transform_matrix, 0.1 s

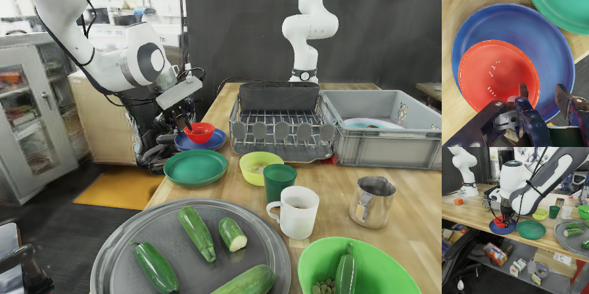R 679 344 66, 30 -2 -95, -95 6 -30, 36. Camera 291 -353 408, 54 70 -46, 77 -63 -5
matrix: -0.067 -0.951 0.301 0.679 -0.998 0.065 -0.018 0.344 -0.002 -0.301 -0.954 0.066; gripper: 0.036

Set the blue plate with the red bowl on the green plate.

matrix: -0.059 -0.968 0.245 0.642 -0.998 0.057 -0.014 0.342 -0.001 -0.245 -0.970 0.080
